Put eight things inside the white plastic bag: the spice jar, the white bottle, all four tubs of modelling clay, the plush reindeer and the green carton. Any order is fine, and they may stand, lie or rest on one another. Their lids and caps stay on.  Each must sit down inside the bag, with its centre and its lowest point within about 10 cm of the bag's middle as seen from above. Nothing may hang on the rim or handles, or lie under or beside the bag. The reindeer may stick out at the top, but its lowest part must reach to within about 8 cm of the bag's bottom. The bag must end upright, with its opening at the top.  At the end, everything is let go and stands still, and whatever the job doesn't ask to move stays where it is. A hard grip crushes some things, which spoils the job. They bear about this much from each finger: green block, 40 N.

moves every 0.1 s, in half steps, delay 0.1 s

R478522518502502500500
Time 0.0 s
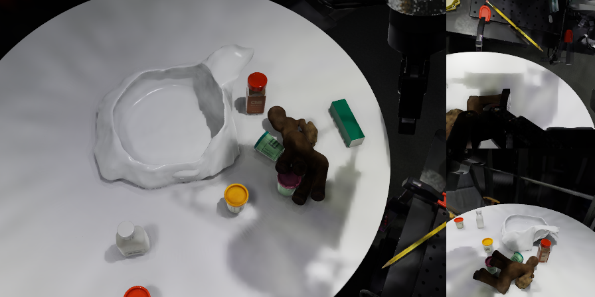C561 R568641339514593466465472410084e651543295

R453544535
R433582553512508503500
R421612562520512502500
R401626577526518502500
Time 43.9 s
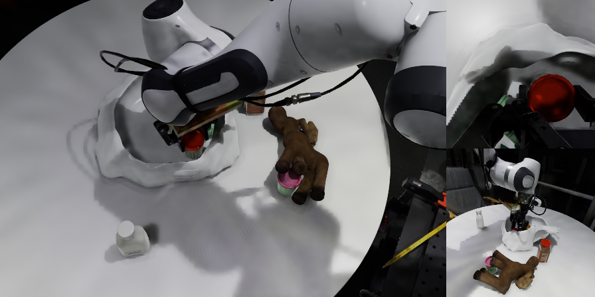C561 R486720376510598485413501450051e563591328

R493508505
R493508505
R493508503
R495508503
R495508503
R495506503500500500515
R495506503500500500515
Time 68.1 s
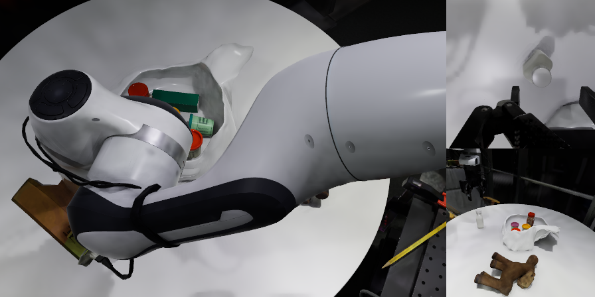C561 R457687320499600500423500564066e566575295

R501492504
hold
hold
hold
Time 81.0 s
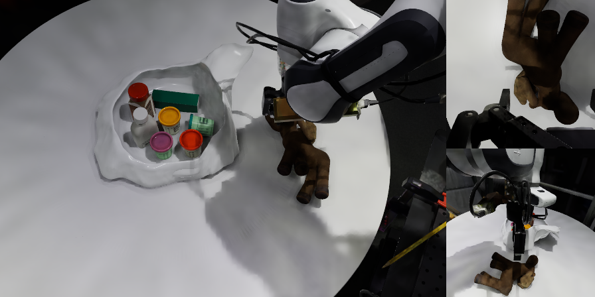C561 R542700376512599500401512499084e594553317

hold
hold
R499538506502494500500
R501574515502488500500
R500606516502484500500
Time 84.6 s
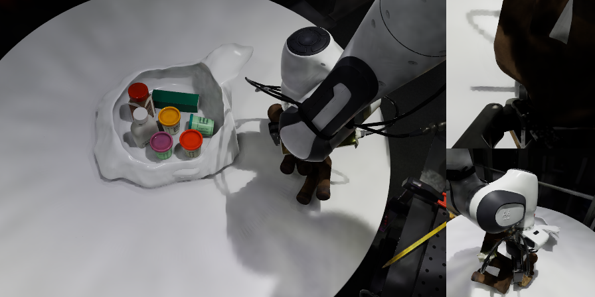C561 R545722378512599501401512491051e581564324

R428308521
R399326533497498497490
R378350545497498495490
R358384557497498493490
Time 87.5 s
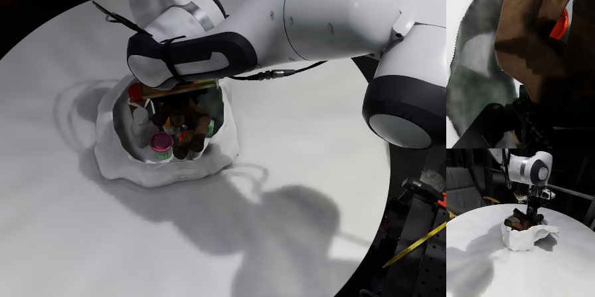C561 R480714396510599493402509485050e562600334

R506496501
R508496502
R506498499
R506498499
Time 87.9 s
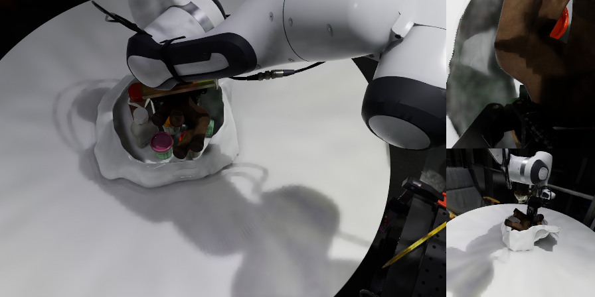C561 R480714396511599494402510485050e562601334

R505498497
R505498497
R504498499
hold
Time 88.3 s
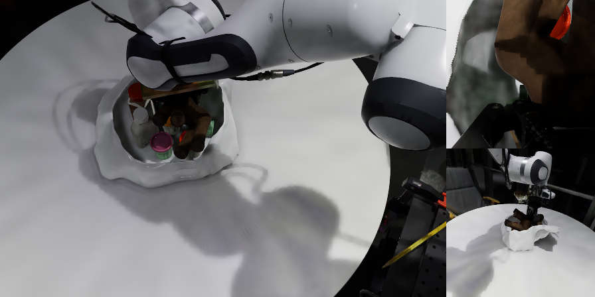C561 R480714396512599494402511485050e561601333

hold
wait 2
R500498498500500500519
R500496498500500500519
R500494498500500500519
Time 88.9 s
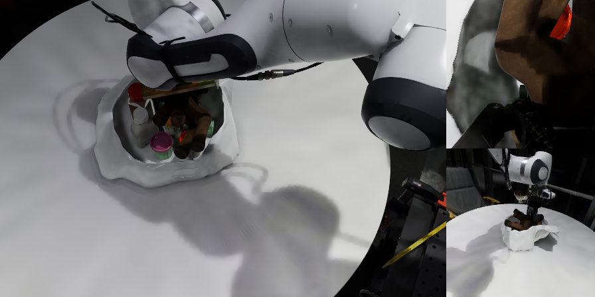C561 R481714396512599494402511485056e561601333

R500494498500500500513
R498470498
R498446500
R494406501
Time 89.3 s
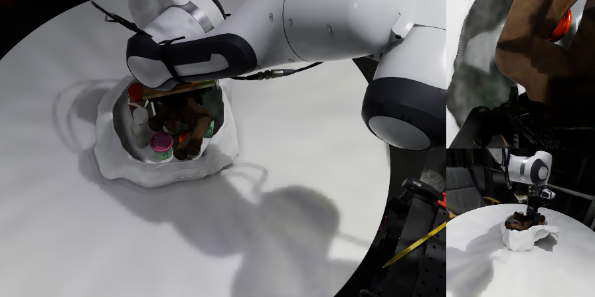C561 R480712396512599495402511485069e562599333

R489376504
R499356496
R511350488
R527364479500500500516
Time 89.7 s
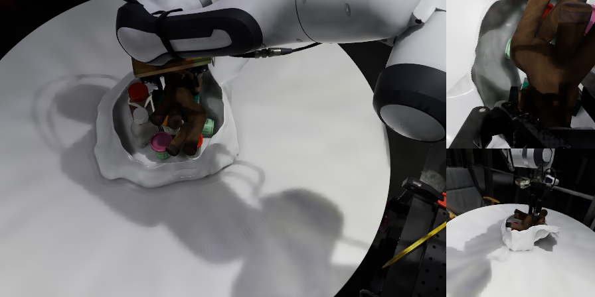C561 R479693397512599495402511485069e564592332

R539384472500500500516
R532412476498500500514
R518434482498500500505
R511464488
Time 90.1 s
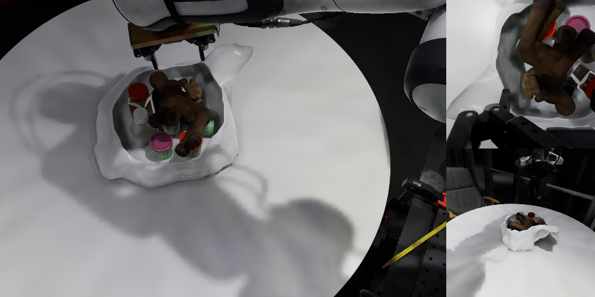C561 R482675395512599495402511485084e568582329

R508486493
R505500495
R505506495
R503504495
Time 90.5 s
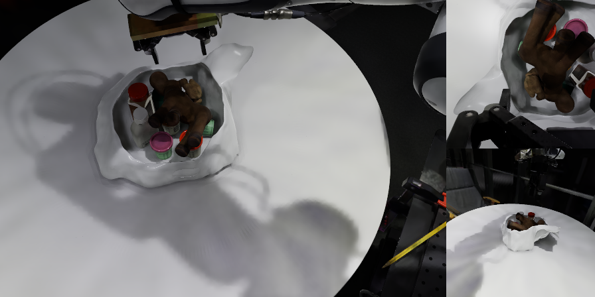C561 R482674395512599495402511485084e569580329

hold
hold
R500496500
R500496502
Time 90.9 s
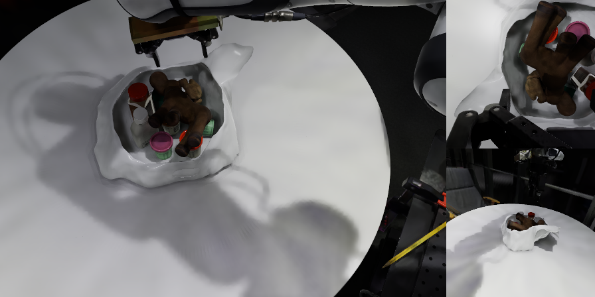C561 R483674394512599494402511485084e569580328

hold
R497500503
R495502503
R495504503
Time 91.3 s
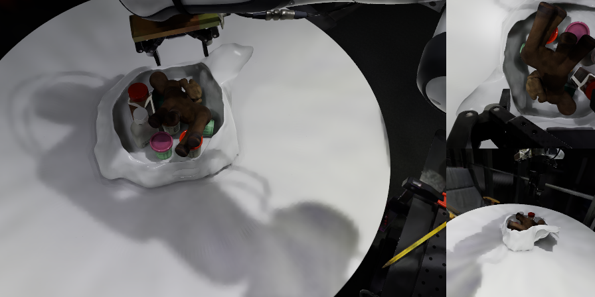C561 R483673394512599494402511485084e569579328

R496504501
R498502502
hold
hold
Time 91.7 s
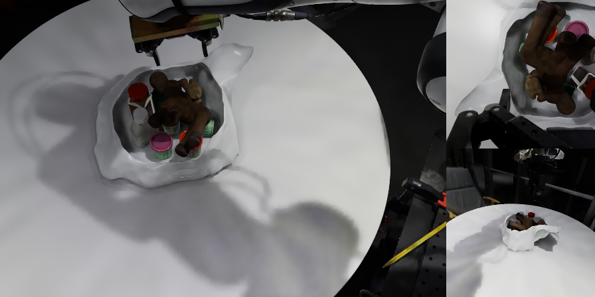C561 R483674394512599495402511485084e569579328

hold
hold
hold
hold
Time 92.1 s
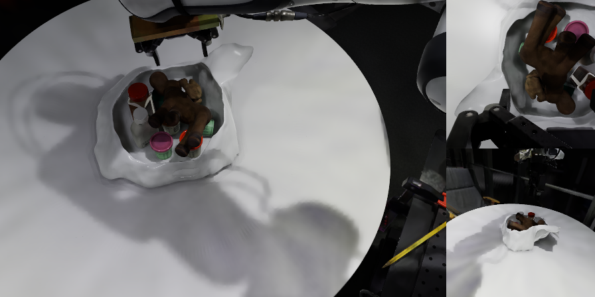C561 R483674394512599495402511485084e569579328

hold
hold
hold
hold
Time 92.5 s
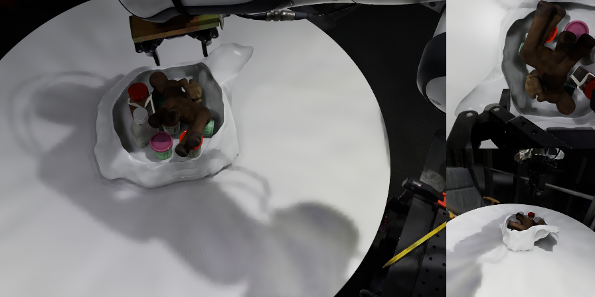C561 R483674394512599495402511485084e569579328

hold
hold
hold
hold
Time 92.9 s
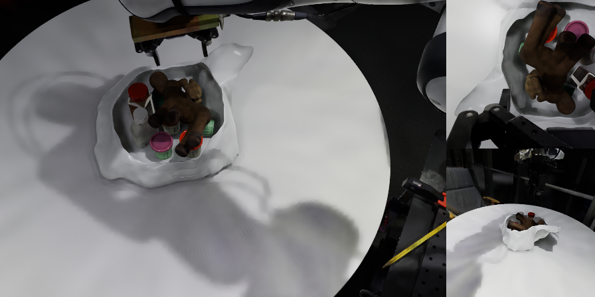C561 R483674394512599495402511485084e569579328

done
